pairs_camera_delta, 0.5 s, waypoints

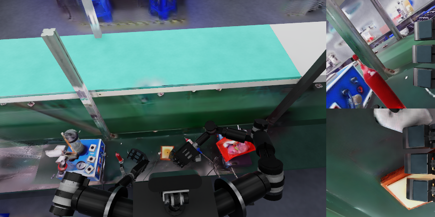R 139 343 1408, -6 -2 100, 100 -8 6, 32, tips -119 -73 123, -99 -100 130, -80 -124 130, -56 -141 122. L -253 353 1316, -83 -46 33, 56 -70 45, 56, tips -111 61 134, -117 124 136, -93 143 134, -69 162 127. Camera 1380, -1 -55 -84

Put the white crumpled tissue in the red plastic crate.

R: position x=-1 y=+1 z=-1 rotation rx=+2.3 ry=-15.0 rz=-21.5 grip=-1 thumb thumb_x=+0 thumb_y=-1 thumb_z=-1 index index_x=+1 index_y=+0 index_z=+1 middle middle_x=+0 middle_y=+0 middle_z=+0 ring ring_x=+0 ring_y=+0 ring_z=+0 | L: position x=+0 y=+0 z=+0 grip=-1 index index_x=+0 index_y=+0 index_z=+0 middle middle_x=+0 middle_y=+0 middle_z=+0 ring ring_x=+0 ring_y=+0 ring_z=+0
